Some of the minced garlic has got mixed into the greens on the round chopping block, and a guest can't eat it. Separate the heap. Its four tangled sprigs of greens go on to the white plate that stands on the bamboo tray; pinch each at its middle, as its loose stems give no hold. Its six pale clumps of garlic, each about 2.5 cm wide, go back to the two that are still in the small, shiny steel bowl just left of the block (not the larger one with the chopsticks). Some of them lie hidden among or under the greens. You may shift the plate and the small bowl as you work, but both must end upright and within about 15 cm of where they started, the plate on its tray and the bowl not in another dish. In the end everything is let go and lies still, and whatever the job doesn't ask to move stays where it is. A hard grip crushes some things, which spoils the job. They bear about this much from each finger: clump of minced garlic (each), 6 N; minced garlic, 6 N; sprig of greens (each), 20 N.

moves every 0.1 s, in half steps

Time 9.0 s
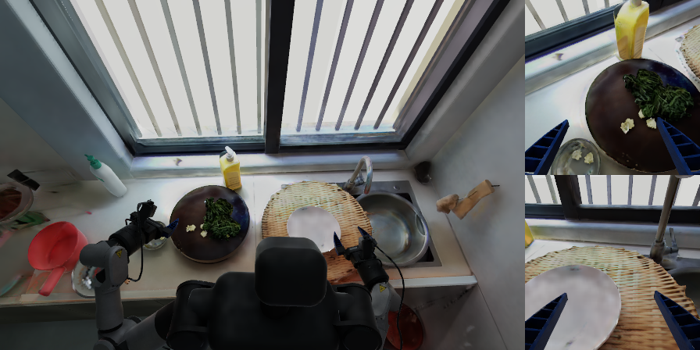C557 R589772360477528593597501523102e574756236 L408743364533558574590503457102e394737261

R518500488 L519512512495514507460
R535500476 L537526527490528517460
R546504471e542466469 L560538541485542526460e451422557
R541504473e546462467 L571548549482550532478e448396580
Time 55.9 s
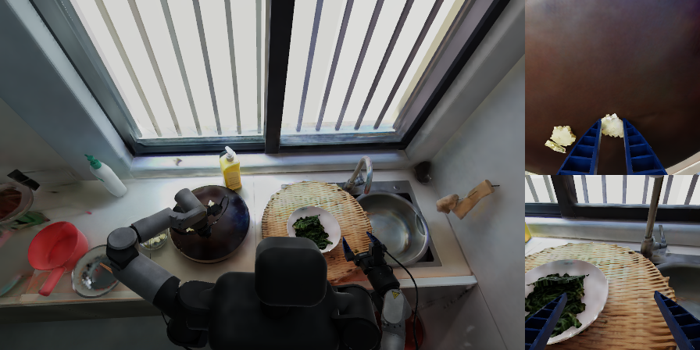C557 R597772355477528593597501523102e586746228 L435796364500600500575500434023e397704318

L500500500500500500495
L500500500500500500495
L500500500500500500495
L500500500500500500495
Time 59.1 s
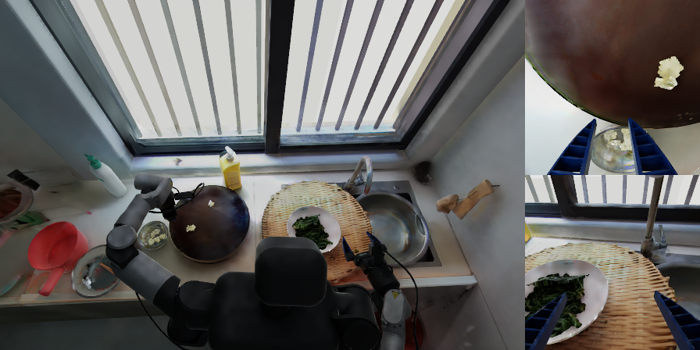C557 R597772355477528593597501523102e586746228 L404787383500600500543500410037e399703320

L621496567500532500500
L621500565500532500500
L621502565500532500500
L618506562500532500500
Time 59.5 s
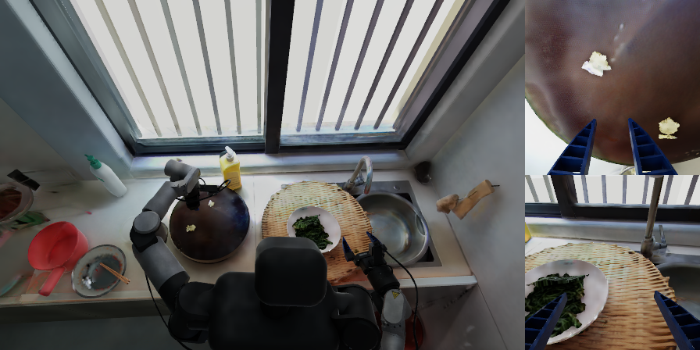C557 R597772355477528593597501523102e586746228 L428787397499600499521500402037e414707334

L593506549500524500500
L568504534500516500500
L530502518502508502500
L509500505e509490505
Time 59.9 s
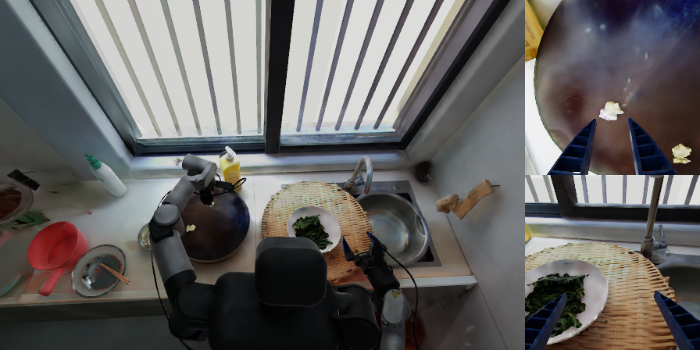C557 R597772355477528593597501523102e586746228 L440788402499600500511500401037e426709340

Le500490502
L496498502
hold
hold
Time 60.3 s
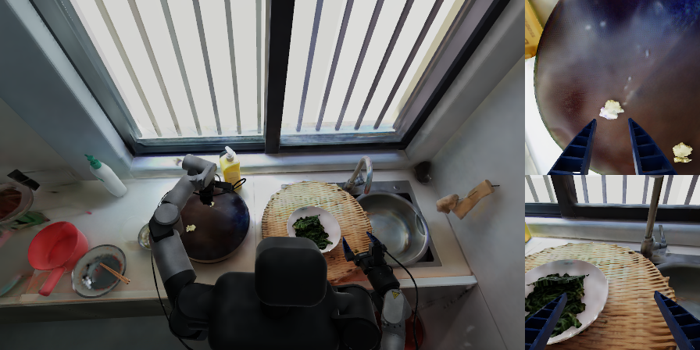C557 R597772355477528593597501523102e586746228 L440788402499600500511500401037e425708340

hold
hold
L500518502
L498538504
L498544500498500500495
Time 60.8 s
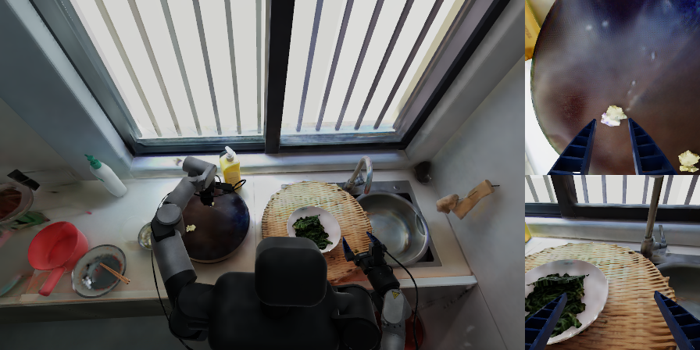C557 R597772355477528593597501523102e586746228 L440792403499600500511501401036e426709340

L498538498498500500495
L500520498500500500495
L500508498500500500495
L498502500500500500495
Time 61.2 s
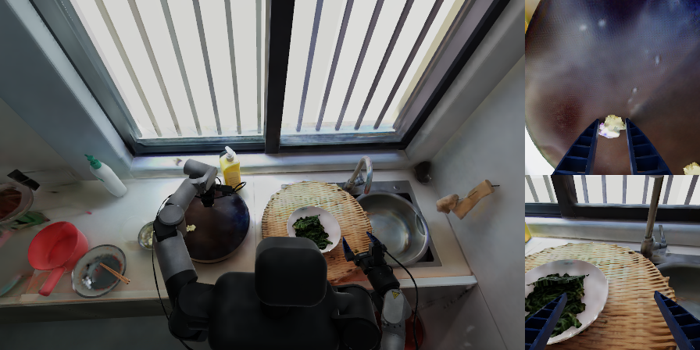C557 R597772355477528593597501523102e586746228 L440796403500600500511500401029e427712341

L496502500500500502495
L498502500500500502495
L500500500500500500495
L500500500500500500495
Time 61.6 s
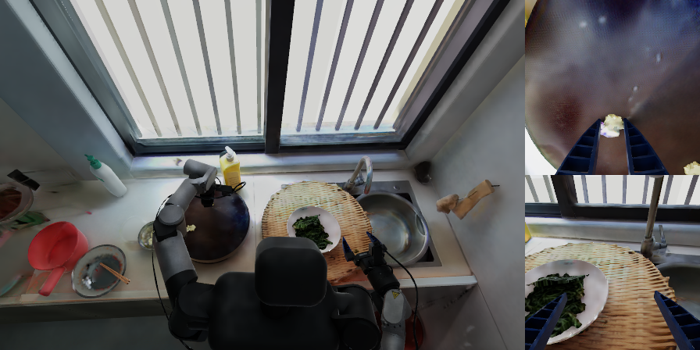C557 R597772355477528593597501523102e586746228 L439796403499600500511500401025e427712340

L500500500500500500495
L491474495500500500495
L479446487500500500508
L436446466
